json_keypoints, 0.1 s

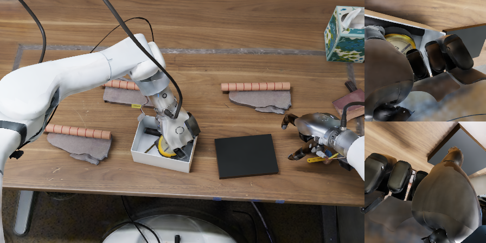R 453 -314 90, -4 25 -97, -99 -14 0, 74, tips -29 -126 242, -27 -212 243, -3 -143 149, 20 -139 146, 38 -145 136. L 470 -8 40, 28 3 -96, -64 -74 -20, 68, tips -28 125 243, -29 206 244, -4 148 149, 15 150 144, 34 154 132. Camera -6 -53 1114, 44 2 -90, 5 -100 0
{"right": {"points": [457.0, -344.1, 206.6, 499.5, -307.9, 90.4, 406.1, -320.8, 90.5], "thumb": [-28.9, -125.6, 242.4], "index": [-26.8, -212.0, 242.6], "middle": [-3.0, -143.2, 148.9], "ring": [20.3, -139.4, 146.0], "little": [37.8, -145.5, 136.5]}, "left": {"points": [437.3, -10.6, 155.6, 442.3, -39.9, 31.3, 498.5, 24.9, 49.2], "thumb": [-27.5, 124.5, 243.4], "index": [-28.9, 206.0, 243.6], "middle": [-4.4, 148.3, 149.5], "ring": [14.9, 149.7, 143.8], "little": [33.7, 153.7, 132.1]}}

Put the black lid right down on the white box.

{"right": {"points": [457.1, -344.0, 206.6, 500.6, -307.6, 90.3, 404.6, -320.9, 90.6], "index": [-26.8, -211.7, 242.7]}, "left": {"points": [436.1, -10.3, 155.7, 444.5, -35.4, 32.7, 493.4, 20.8, 48.0], "thumb": [-27.6, 123.9, 243.3], "middle": [-4.3, 148.2, 149.5]}}
